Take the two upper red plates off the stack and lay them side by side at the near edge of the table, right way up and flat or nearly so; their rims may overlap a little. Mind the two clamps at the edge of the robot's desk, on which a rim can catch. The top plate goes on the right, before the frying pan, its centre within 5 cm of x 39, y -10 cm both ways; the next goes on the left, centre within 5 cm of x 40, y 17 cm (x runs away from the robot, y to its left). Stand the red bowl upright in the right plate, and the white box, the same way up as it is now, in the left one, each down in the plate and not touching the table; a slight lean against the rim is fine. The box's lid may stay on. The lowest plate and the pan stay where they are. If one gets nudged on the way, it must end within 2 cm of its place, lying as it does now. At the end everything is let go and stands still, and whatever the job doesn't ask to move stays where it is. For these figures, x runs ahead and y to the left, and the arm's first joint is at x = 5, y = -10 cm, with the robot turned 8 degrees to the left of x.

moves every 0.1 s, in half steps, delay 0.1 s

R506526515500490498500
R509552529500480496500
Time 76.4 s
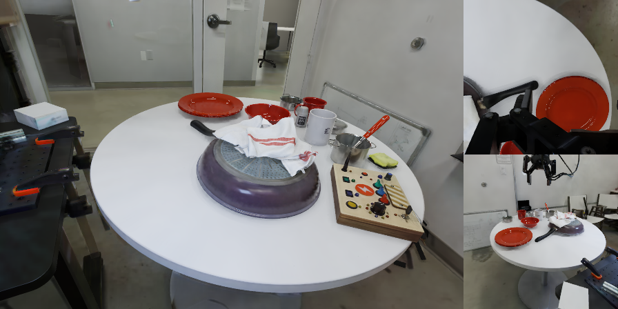C531 R444502445493600504468494594087e367410359

R515574543498472496500
R519590550497466494500
R522594554497464494500
R524592554497464494500
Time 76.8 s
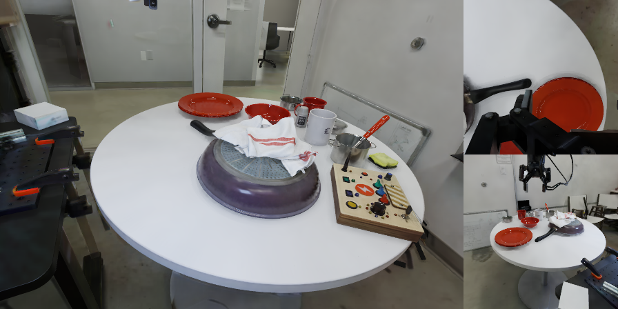C531 R445512450494600502457495590087e372410363

R526588554497464494500
R526584558497462494500
R528582559499462494500
R529582561499462494500
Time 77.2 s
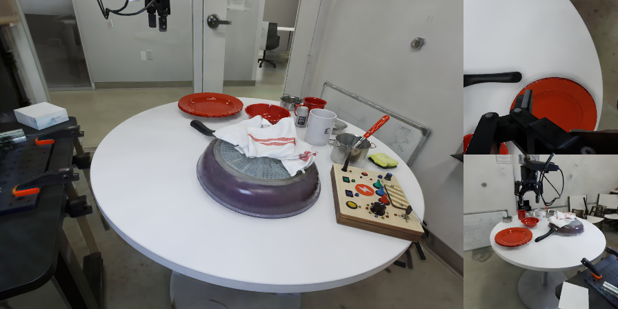C531 R447525457496600500442498582087e382413370

R529584561499464494500
R529584561499464494500
R527584564499464494500
R527584564499462494500
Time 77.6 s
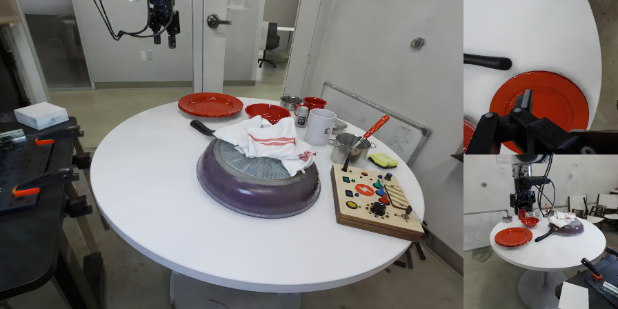C531 R450538464499600499429500571087e391417377

R527584566499462494500
R527584566499462494500
R529586565499464494500
R531586563499464494500
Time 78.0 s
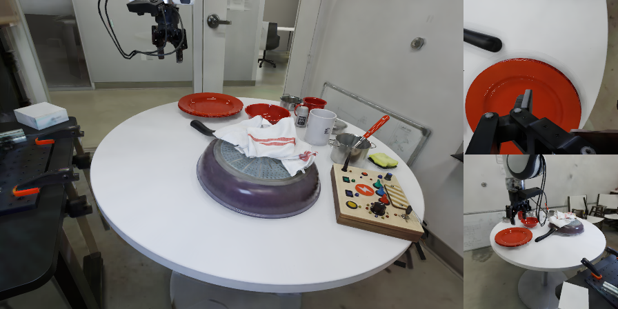C531 R452550471501600498418502557087e400423384

R533588563499464494500
R533588563499464494500
R532584559499464494500
R529564547499472494500
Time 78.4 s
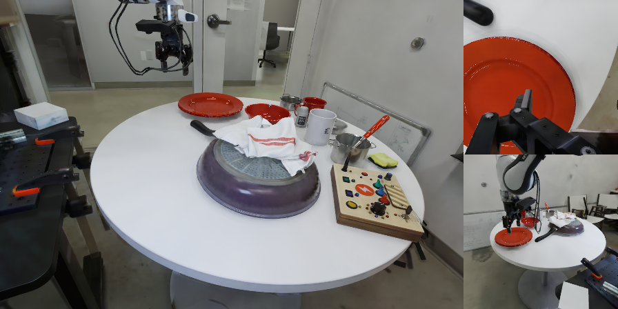C531 R454563479503600498410504543087e407432392

R528554541499476494500
R526544537499478494500
R526538533499480494500
R523534532499482494500
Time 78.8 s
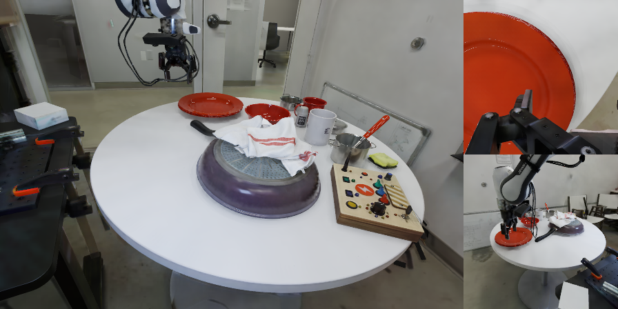C531 R456571484505600497406505533087e411439397

R521530526499484494500
R521526524501486494500
R518522520501488494500
R518520518501490494500
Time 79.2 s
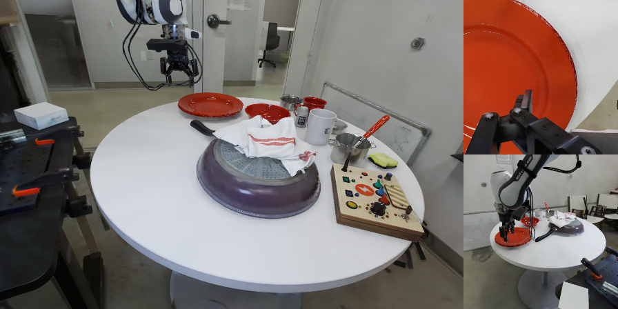C531 R457575487506600498404506527087e413443400

R518520516499490494500
R518518516499490494500
R518514514500490496500
R515510510500492496500
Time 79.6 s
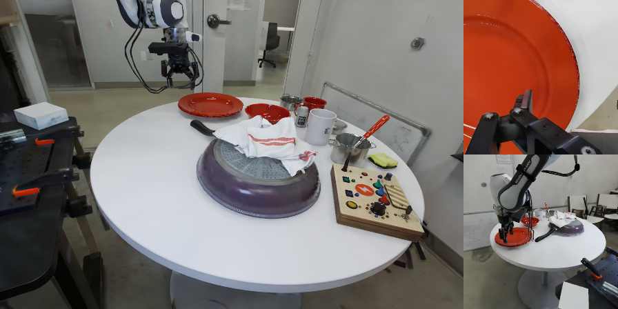C531 R457578488506600498403507525087e414445401

R515506508500494496500
R515502506500494496500
R513502505500496496500
R512502503500496496500
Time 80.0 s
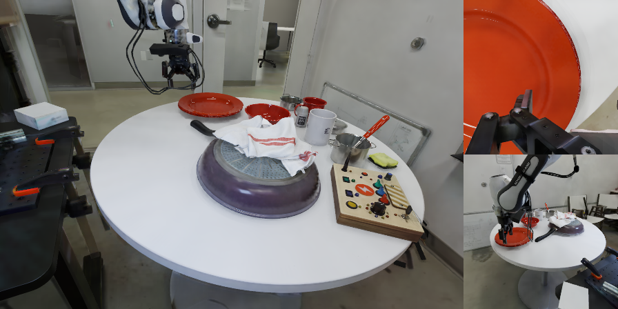C531 R458579489506600498403507523087e414446402

R510502503
R506502503
R502502502
hold
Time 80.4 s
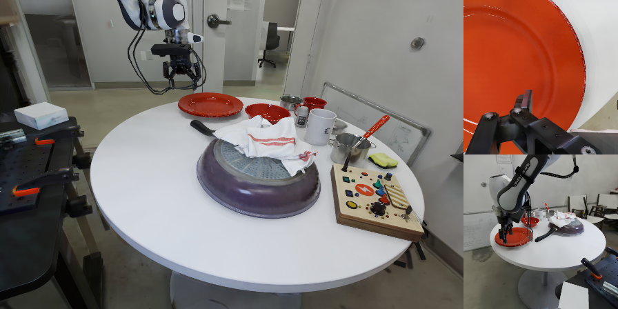C531 R459579489508600498403508522087e414446402

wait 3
R504514500
R506530499
R510546501
R512554503
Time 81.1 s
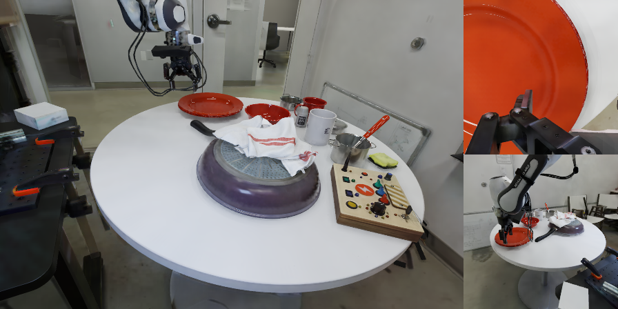C531 R460581489508600498403509522087e414447403

R509554505
R507550505
R503534506
R503520506
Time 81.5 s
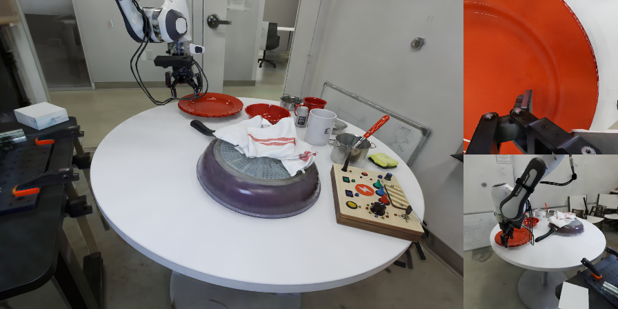C531 R461589489508600498403508521087e416452405

R501508506
R503500506
R500498504
R500500502
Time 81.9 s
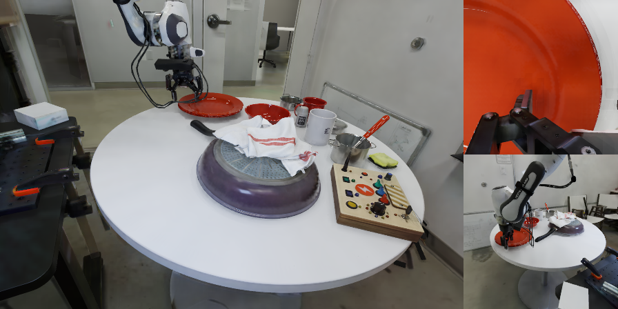C531 R461590490508600498403508521087e417454406

R500500500500502500460
R500500500500502500460
R500500500500502500460
R500500500500502500460
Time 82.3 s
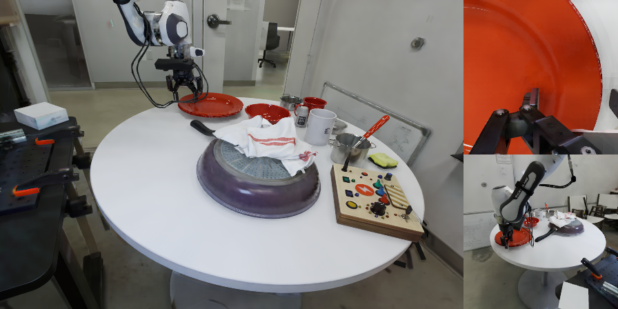C531 R461590490508600498403508521071e417454406

R500502500500502500460
R500502500500502500460
R500502500500502500460
R499504494500502500460
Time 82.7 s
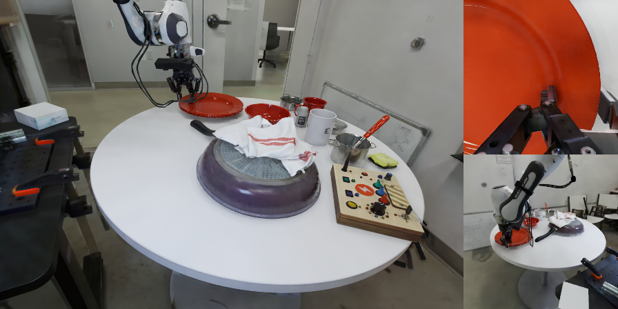C531 R461590490508600498403509521044e417454406

R499504494500502500460
R499504494500502500460
R499504494
R499504494
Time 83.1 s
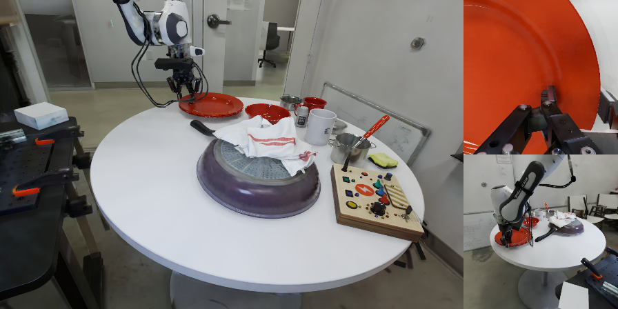C531 R461590490509600498403509521044e417454406

R499504494
R499504494
R497492492
R495480488
